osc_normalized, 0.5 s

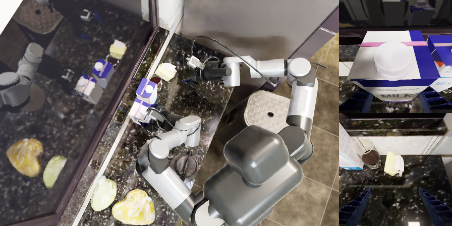R 538 -175 135, 63 33 -70, 47 -88 0, 103. L 497 130 145, 80 42 -43, 46 -89 1, 75. Camera 159 244 1541, 18 -15 -97, -61 -79 1

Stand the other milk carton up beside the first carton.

[0.000, 0.000, 0.000, 0.000, 0.000, 0.000, -0.99, 0.023, -0.001, -0.010, 0.002, 0.002, 0.000, 0.30]
